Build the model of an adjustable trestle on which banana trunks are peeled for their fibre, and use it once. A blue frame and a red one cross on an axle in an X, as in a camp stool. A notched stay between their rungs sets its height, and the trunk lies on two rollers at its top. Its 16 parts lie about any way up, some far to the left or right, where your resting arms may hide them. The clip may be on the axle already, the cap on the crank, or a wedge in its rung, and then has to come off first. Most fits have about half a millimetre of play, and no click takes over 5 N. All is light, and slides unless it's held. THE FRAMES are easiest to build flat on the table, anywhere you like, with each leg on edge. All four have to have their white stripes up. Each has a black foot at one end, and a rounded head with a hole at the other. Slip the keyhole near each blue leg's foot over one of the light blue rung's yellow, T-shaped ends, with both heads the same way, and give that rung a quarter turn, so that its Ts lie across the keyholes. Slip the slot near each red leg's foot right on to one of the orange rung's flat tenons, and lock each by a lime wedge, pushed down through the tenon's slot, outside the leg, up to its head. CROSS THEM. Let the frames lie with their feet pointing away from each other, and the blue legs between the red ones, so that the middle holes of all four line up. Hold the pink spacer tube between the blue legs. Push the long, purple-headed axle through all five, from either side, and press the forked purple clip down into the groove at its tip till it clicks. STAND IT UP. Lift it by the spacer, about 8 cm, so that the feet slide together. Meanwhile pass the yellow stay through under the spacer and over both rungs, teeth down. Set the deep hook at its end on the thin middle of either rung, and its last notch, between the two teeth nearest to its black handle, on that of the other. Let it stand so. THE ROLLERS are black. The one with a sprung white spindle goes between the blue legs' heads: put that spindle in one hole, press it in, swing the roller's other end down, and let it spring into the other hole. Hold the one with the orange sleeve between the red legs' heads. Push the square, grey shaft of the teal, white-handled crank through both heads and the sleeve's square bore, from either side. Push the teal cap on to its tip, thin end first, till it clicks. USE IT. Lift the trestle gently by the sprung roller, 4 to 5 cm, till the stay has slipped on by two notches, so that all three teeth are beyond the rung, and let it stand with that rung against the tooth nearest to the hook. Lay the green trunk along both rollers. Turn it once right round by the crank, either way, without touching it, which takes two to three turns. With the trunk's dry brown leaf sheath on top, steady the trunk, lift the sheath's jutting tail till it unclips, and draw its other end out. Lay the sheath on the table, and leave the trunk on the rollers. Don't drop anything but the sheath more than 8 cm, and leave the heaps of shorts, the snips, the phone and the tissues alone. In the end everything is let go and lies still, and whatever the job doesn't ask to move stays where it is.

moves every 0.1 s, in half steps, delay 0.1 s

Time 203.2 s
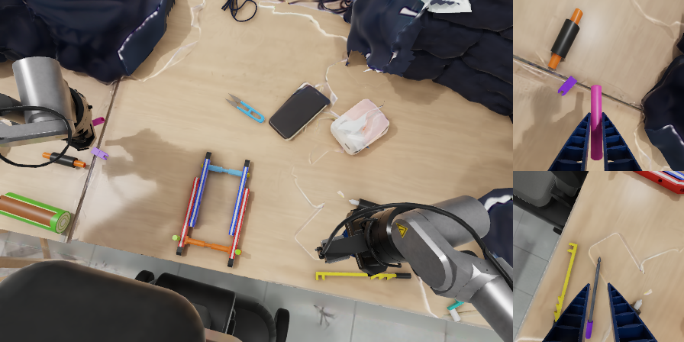C577 R546699256476597493473500596022e579596207 L403702323478596519469474592014e364607282

L566488464498460476490e502508501
L560486466497460478490e503508503
L557484464497464480490e502508501
L553484465498466482490e502508501
L548486466496468482490e502508501
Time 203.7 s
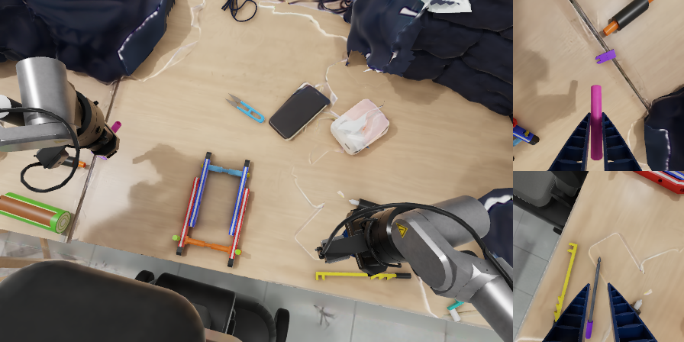C577 R546699256476597493473500596022e579596207 L418697314492599513430486570014e364608282

L542486470494472485490e502508501
L537488473495474487490e502508501
L531490476495478489490e502506501
L526492478496484491490e502506501
L521496483496490493490e502506501
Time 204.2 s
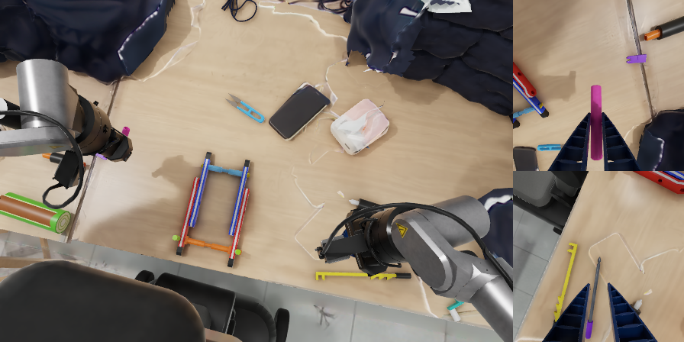C577 R546699256476597493473500596022e579596207 L426693309501600509414496551014e364609282

L514500489497494497490e502504501
L509502494e503504503
L507502494
L507502494
L507502494
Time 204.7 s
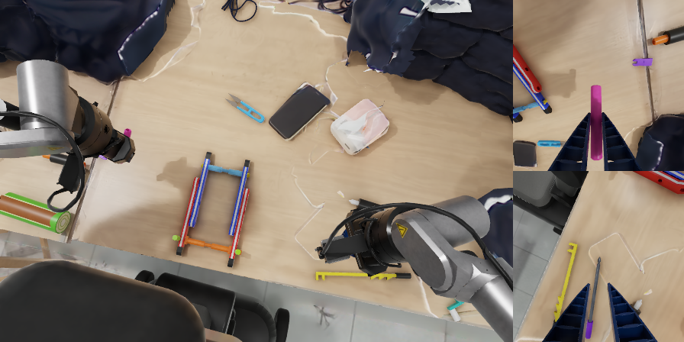C577 R546699256476597493473500596022e579596207 L427693308502600508413498549014e364609282

L505502497
L503500497
hold
L503502497e502502501
L509508496497494497490e502508501
L515514494497486495490e504514501
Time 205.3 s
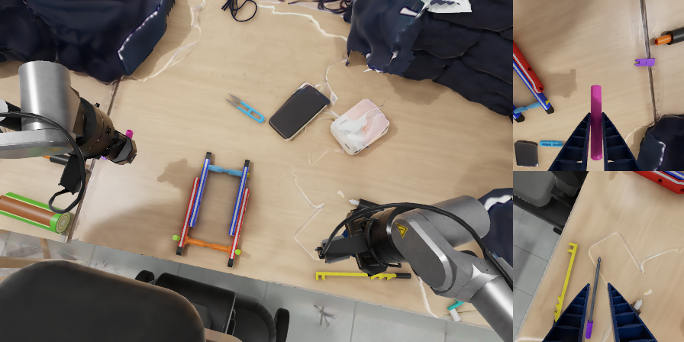C577 R546699256476597493473500596022e579596207 L428693307503600507412499548014e364610282

L521520491496478491490e504520501
L528524487493474489490e506526501
L533528484491468488490e509532502
L541532480491462486490e510538500
L544536477486458485490e510542498
